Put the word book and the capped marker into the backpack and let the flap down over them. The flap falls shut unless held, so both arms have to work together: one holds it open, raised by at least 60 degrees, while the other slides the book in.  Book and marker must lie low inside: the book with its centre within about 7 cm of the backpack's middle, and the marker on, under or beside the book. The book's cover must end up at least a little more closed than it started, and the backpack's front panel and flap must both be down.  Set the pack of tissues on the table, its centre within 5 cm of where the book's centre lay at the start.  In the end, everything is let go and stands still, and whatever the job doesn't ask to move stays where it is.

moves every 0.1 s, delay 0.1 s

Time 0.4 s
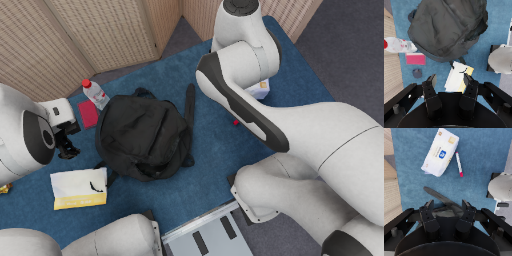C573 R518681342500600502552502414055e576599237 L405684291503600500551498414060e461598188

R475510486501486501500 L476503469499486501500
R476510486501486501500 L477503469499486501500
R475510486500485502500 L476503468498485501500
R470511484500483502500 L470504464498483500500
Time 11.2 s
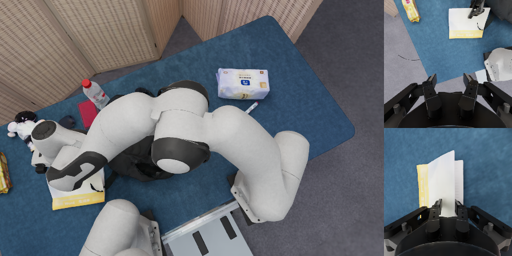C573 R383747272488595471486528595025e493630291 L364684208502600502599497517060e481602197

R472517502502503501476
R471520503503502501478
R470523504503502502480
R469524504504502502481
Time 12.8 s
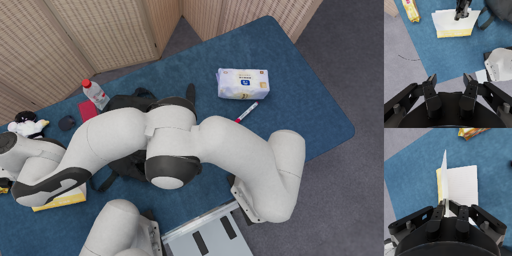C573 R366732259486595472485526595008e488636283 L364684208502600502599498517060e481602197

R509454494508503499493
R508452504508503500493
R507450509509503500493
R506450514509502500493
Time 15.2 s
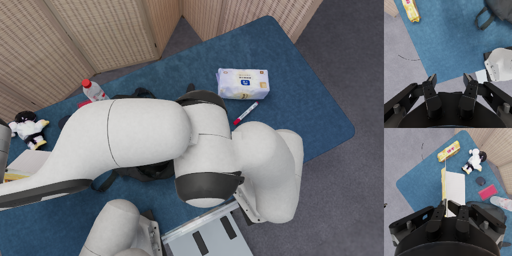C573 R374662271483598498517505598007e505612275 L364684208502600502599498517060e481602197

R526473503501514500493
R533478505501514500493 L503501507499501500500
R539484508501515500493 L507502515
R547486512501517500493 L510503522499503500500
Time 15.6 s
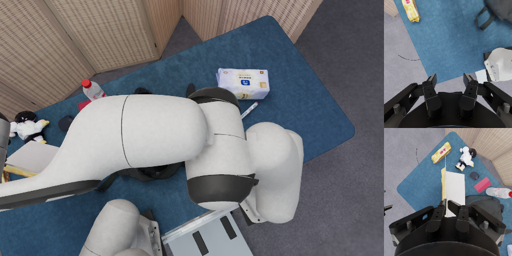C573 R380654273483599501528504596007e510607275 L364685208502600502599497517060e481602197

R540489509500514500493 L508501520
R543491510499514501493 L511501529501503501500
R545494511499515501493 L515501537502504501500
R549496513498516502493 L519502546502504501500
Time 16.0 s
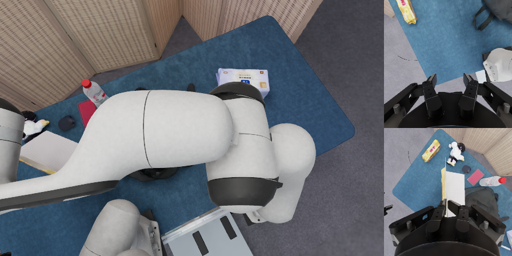C573 R392651279485599506542501591007e521601274 L367686214502600499599498514060e483603196

R539497508498513503493 L516502540502503500500
R540497508498513503493 L517502541502503500500
R542497509498514504493 L518502543503504500500
R546497511498516504493 L521503548503505500500
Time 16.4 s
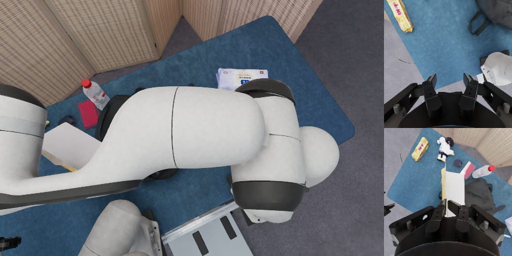C573 R402650283488599509551499586007e529596273 L371687223501600499599499511060e485605195

R537497508497513504493 L517502540503504500500
R539496509497513505493 L518502541503504499500
R540496510497514505493 L519502543503504499500
R544497513498516505493 L521502548503504499500
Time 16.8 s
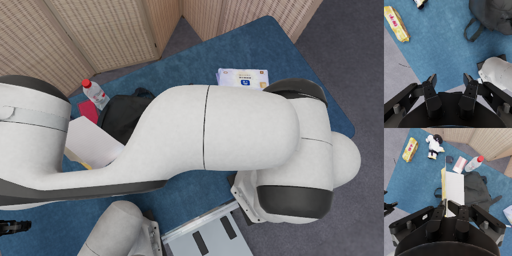C573 R413648288489599511561498579007e539593271 L375688234501600499600499506060e486606192

R535498509498513505493 L518502540502503499500
R536498511498514505493 L519502541502503499500
R537498514497515505493 L520503543502504499500
R540498518497516505493 L522503548502505499500
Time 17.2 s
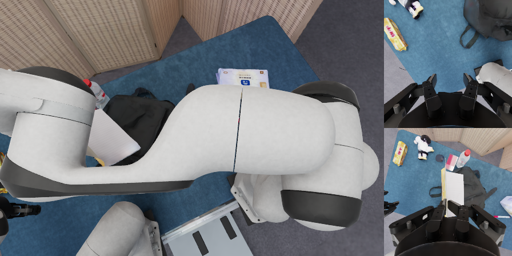C573 R423647293490599513571497571007e548591269 L379689245501600499600500503060e485606191

R532499513497513505493 L518503539502504499500
R532499515497513505493 L519503540502504498500
R533500517497514504493 L520504542502504498500
R536500522497516504493 L522505548502504498500
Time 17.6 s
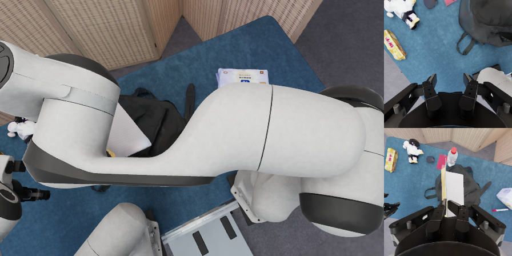C573 R433647300491599515579498562007e556591267 L384690255499600499600501498060e483606189

R529500517497513504493 L518505540501503498500
R529500519498514504493 L519506541501504497500
R530501522498515504493 L520506543501504497500
R533501527498516503493 L523506548501504497500
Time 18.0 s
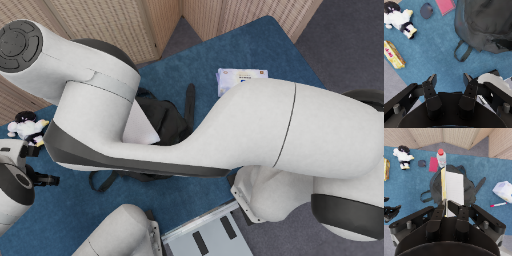C573 R441646308493599516586498551007e561591265 L388691265498600500600502494060e480605189

R527501521498513503493 L520504540500504497500
R528501523499513503493 L523504540500504496500
R529501524499514502493 L526503541500504496500
R532501529499515502493 L530503545500505496500
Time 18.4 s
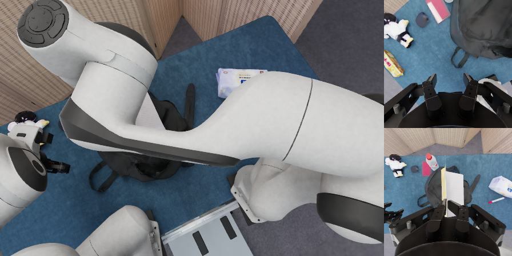C573 R449647318494599516592499539007e564591264 L395693276498600500599502490060e475602190

R527500522499512502493 L526502538500504497500
R528500524500513502493 L530503536500504497500
R529500525500514502493 L535505535501505496500
R532500530500516502493 L541506536501505496500
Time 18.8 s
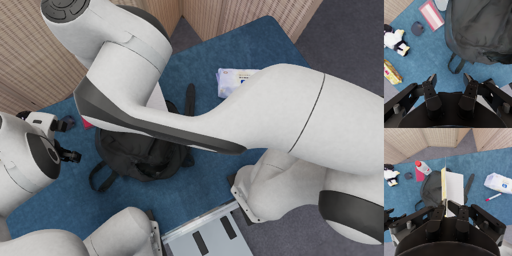C573 R455646326496599516596500529007e566591264 L401694283498600500599502486060e473600191

R526501522500513502493 L534504530500504496500
R527501524500513502493 L537505527500504497500
R529501525500514501493 L541506525500505497500
R532501529500515501493 L548507525501505497500
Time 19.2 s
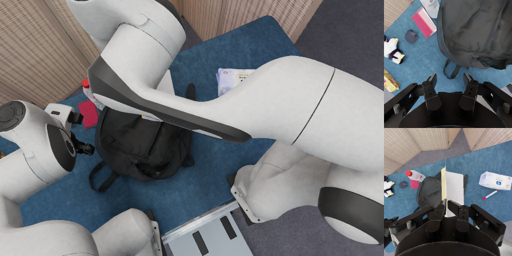C573 R462647336498599517599499517007e567591263 L410696290498600500598502482060e471600191

R526500522500512502493 L541506520500504497500
R526500523500513502493 L543507516500504497500
R527500525500514502493 L546509514500504496500
R530501529500516502493 L552510513501505496500
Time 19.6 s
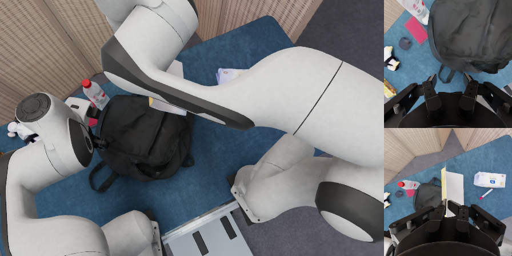C573 R470647345500598517600499505007e567591264 L420697294498600499597502478060e470600190

R524501522500513502493 L543509510501504497500
R524501524499513502493 L545509509501504497500
R525501526500514501493 L547508509500504497500
R527501531500515501493 L553509509500505497500
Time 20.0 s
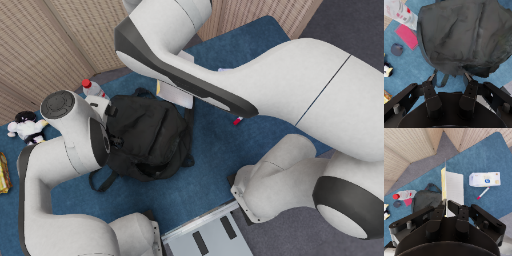C573 R478647353502598517600499493007e567591264 L431700296498600500596502474060e469600188

R521501525500512501493 L544507508500504497500
R520500528499513501493 L546508508501504497500
R520499531499514501493 L548510508500504497500
R522499536500516501493 L554511508500505497500
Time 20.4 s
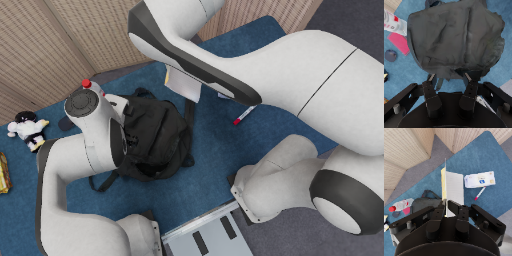C573 R486647362504598517598499481007e567591264 L442701298498600500595502470060e468600187

R516499529500512501493 L545510507500504497500
R513500525499511501493 L547511507499504497500
R510499521499510501493 L550512508499504496500
R511499522500510501493 L556513509499505496500
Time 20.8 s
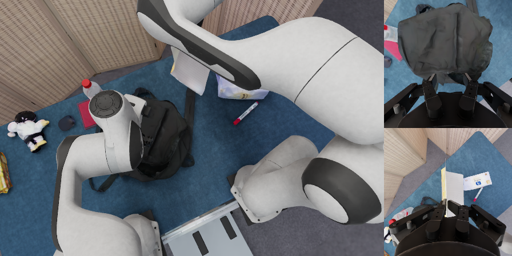C573 R493647371506598516595499469007e565591267 L453704300496600501594504466060e466600187

R508498517500508501493 L548510508498504496500
R504498511500506501493 L549512508498504496500
R500498506500504501493 L549513509498504495500
R498498503500503501493 L549514509498504495500
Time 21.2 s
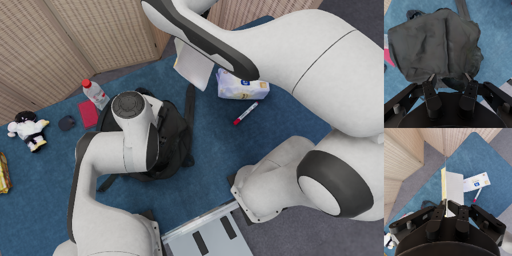C573 R496647374507598516594499465007e564591268 L462707301496600502593504463060e465599189

R498499502 L547514507498504495500
R498499502 L539511506498503495500
R498499502 L535510505497502495500
R498500501 L531510504497502496500
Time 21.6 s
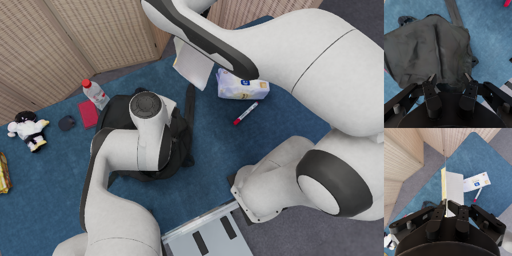C573 R496647375507598516593499463007e564591269 L471710303496600502591504459060e465597194

L530510504498502496500
L528509503498502496500
R498500499 L527509503498502496500
R498500499 L526508502498501495500
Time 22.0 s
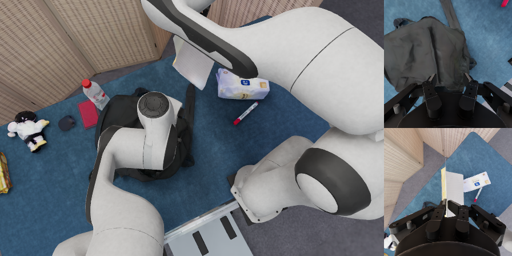C573 R496647375507598516593499462007e563591269 L474712303496600502591504458060e464596197

L526508502498501495500
L525508502498501495500
L523506501498501496500
L522504501498501496500
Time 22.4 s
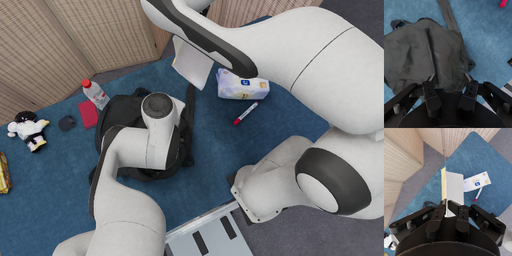C573 R495647375507598516593499463007e563591269 L476714304496600502590504457060e464595199

L520502501498501496500
L518502501498500496500
L518502501498500496500
L517502500498500496500
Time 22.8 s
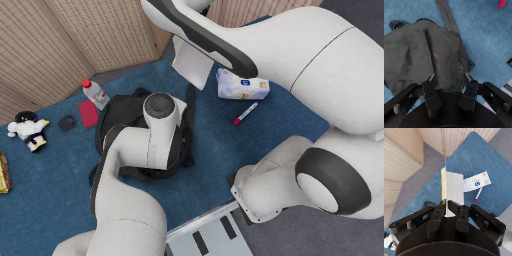C573 R495647375507598516593499463007e563591269 L477714304496600502590504457060e464595200

L515502500498501496500
L511501500498500497500
L506501500
hold
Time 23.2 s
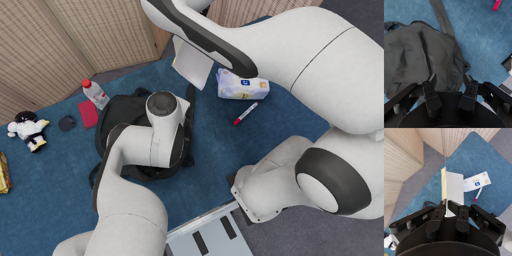C573 R495647375507598516593499463007e563591269 L481715304500600500590500457060e463594202

hold
L498499499
L498499499
L498499499
L498499499
L498499499
L498499499
L498499499
L498499499
L498509501
L498518502
L498531502
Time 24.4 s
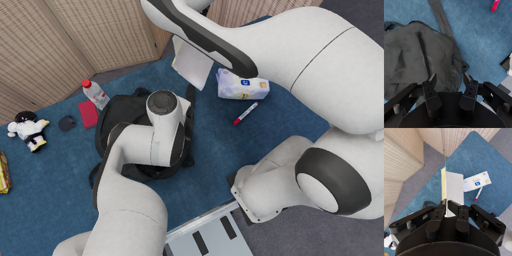C573 R495647375507598516593500463007e563591269 L482716304500600500590499457060e463593204

L499541502
L499543502
L499541503
L495530506
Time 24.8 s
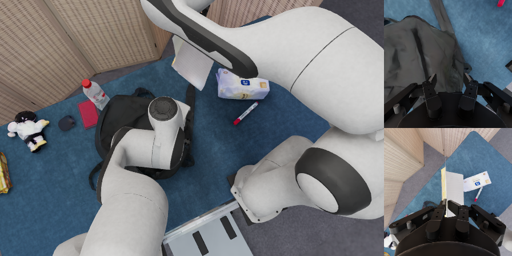C573 R495647375507598516593500463007e563591269 L481724304500600500591500458060e463592210

L491520508
L487503509
L485488509
L484478510
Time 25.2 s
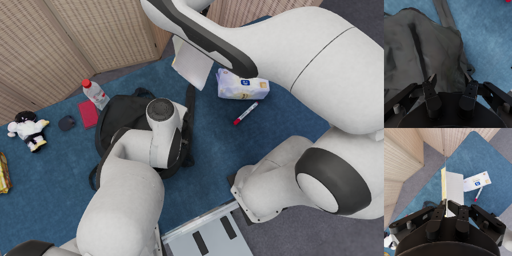C573 R495647375507598516593500463007e563591269 L479729305501600499591499460060e461591216

L482470508501503501500
L481467507501503501488
L481466505501503501488
L482467504501503501481
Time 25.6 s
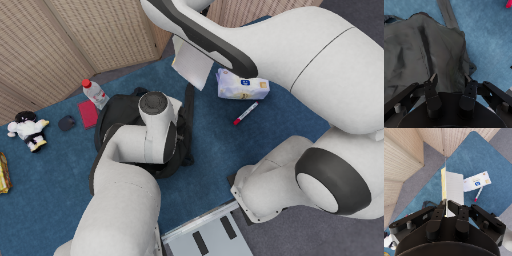C573 R495647375507598516593500463007e563591269 L475722307501600499592499460052e462592212

L483469502500503501489
L484472501500503500479
L484474501500504500488
L484478501499504500478
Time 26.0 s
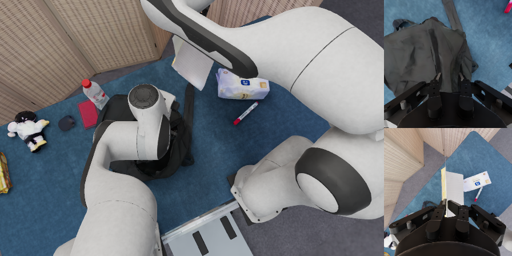C573 R495647375507598516593500463007e563591269 L470714309500600501592500460031e463593205

L485481501499504500488
L489487500499504501475
L492492499499504501484
L494495498498503502486
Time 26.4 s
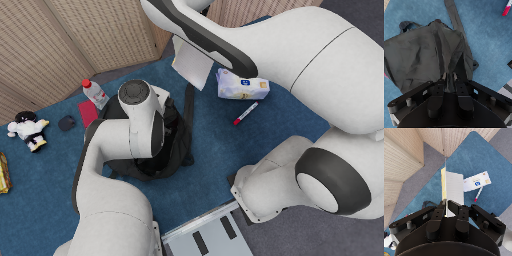C573 R495647375507598516593500463007e563591269 L467709309501600502592500460009e464594201

L495496498498503501491
L494495499497503499492
L491494499497503497492
L487489501496502493492
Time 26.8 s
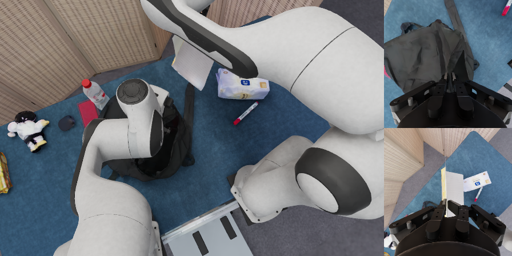C573 R495647375507598516593500463007e563591269 L467708310502600502591499459008e463594201

L484485502495502489492
L480481504494502484492
L477478505493502480492
L473477508492502477493
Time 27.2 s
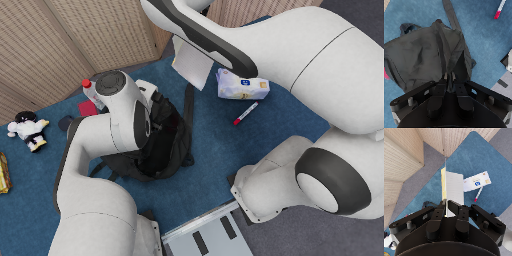C573 R495647375507598516593500463007e563591269 L462702310512599498590488458008e461593201

L471477510491502475493
L469479512491502474493
L468481514491502474493
L467484515491502473493
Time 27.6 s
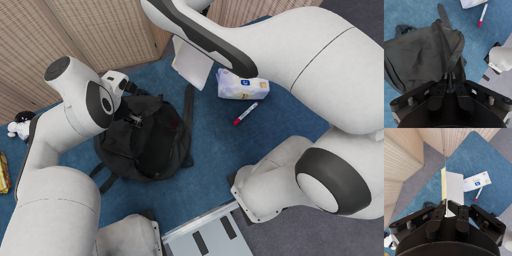C573 R495647375507598516593500463007e563591269 L452693312538592492584462460008e454591209

L467486515491502473493
L466489516491502473493
L465491517491503472493
L465493517492503472493
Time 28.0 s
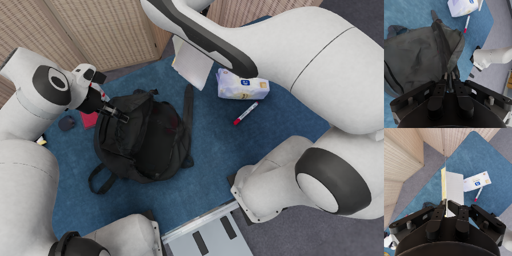C573 R495647375507598516593500463007e563591269 L442689314557581487573443463008e446590220

L464494518492503472493
R496501487500500501493 L466497517492503473493
R492503475501500502493 L468498517493503475493
R488505461501500503493 L474500515494503479493
